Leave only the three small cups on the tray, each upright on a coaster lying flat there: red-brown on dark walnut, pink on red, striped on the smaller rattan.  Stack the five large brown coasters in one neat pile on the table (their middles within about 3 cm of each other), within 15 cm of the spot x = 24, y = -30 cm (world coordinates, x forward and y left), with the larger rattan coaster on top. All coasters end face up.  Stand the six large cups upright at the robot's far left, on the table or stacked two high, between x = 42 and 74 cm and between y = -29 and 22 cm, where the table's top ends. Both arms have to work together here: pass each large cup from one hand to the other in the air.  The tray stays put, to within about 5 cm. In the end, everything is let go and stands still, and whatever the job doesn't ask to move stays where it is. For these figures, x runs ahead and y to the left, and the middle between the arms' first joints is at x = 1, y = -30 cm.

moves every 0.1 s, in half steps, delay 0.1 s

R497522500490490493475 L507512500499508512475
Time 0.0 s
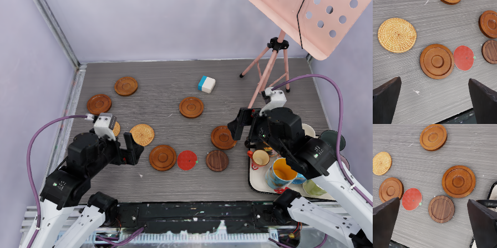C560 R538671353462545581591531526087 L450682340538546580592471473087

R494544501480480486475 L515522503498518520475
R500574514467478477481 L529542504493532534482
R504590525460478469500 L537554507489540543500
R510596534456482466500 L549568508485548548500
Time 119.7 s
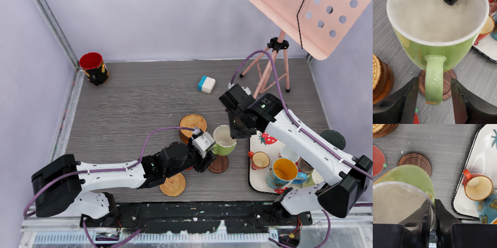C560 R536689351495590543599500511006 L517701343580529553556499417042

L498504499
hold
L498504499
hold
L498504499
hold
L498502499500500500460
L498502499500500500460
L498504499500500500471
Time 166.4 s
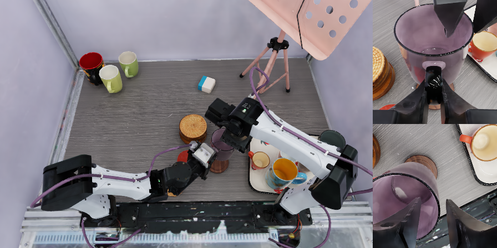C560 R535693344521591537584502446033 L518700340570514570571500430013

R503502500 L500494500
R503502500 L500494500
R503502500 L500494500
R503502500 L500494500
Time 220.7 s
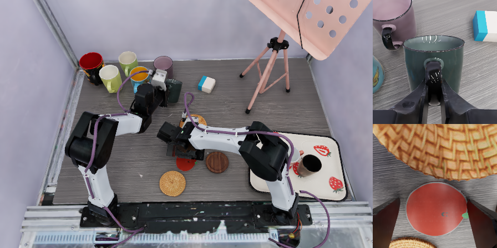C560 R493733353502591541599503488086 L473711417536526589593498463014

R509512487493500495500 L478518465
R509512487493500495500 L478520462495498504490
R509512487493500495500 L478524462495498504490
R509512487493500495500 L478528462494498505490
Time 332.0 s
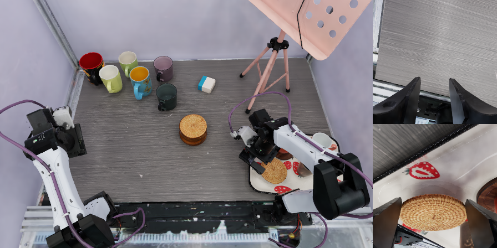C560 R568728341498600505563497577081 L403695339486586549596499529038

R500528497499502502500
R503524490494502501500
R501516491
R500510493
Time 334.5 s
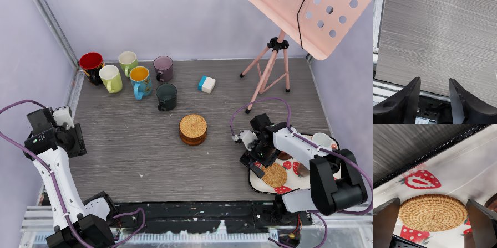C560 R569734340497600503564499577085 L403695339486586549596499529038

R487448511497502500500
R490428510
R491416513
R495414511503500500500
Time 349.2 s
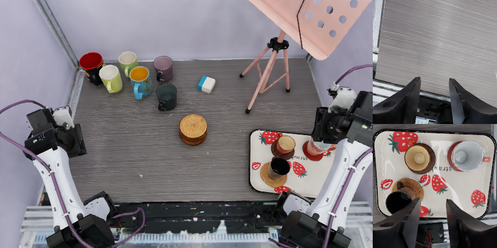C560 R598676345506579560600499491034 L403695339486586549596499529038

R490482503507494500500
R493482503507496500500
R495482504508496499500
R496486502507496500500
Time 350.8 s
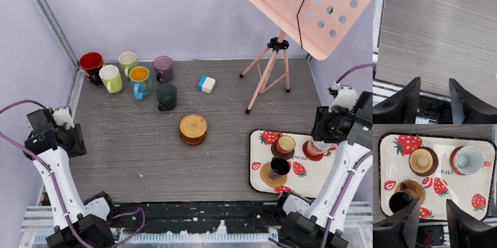C560 R597674346504577564600500494034 L403695339486586549596499529038

hold
hold
hold
hold
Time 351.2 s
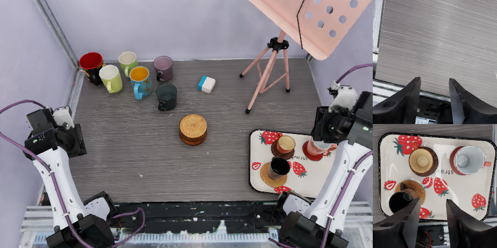C560 R597674346504577564600500494034 L403695339486586549596499529038

done
